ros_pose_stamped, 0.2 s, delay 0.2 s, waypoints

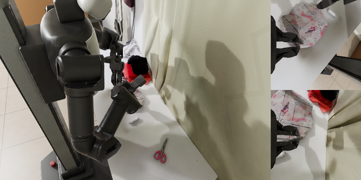R 293 -37 40, 49 17 -85, 16 -98 -11, 9. L 216 173 41, -22 -37 -90, -72 69 -11, 9. Camera -14 -755 931, 26 67 -70, 93 -37 0
right_pose: {position: {x: 0.2932, y: -0.0370, z: 0.0402}, orientation: {x: -0.960, y: -0.064, z: -0.261, w: 0.073}}
right_gripper: {position: 0.0089}
left_pose: {position: {x: 0.2164, y: 0.1731, z: 0.0410}, orientation: {x: 0.371, y: -0.902, z: 0.135, w: 0.178}}
left_gripper: {position: 0.0089}

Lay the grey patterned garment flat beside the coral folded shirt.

right_pose: {position: {x: 0.2910, y: -0.0374, z: 0.0363}, orientation: {x: -0.962, y: -0.064, z: -0.256, w: 0.068}}
right_gripper: {position: 0.0000}
left_pose: {position: {x: 0.2135, y: 0.1732, z: 0.0369}, orientation: {x: 0.371, y: -0.902, z: 0.130, w: 0.180}}
left_gripper: {position: 0.0000}
